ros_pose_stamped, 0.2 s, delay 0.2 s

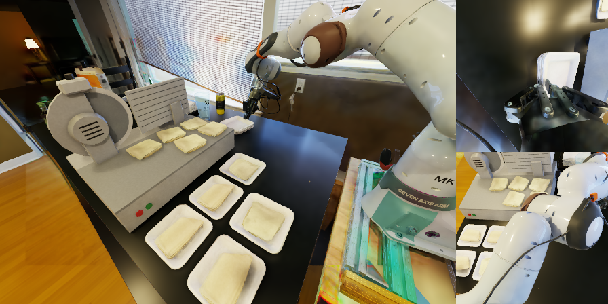R 669 -298 48, 10 46 -88, 21 86 47, 15. Camera 198 494 473, 50 -63 -59, -80 -60 -4
pose: {position: {x: 0.6685, y: -0.2980, z: 0.0476}, orientation: {x: 0.114, y: 0.964, z: 0.240, w: 0.026}}
gripper: {position: 0.0154}

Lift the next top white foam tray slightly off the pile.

pose: {position: {x: 0.6684, y: -0.2979, z: 0.0475}, orientation: {x: 0.115, y: 0.964, z: 0.239, w: 0.026}}
gripper: {position: 0.0123}
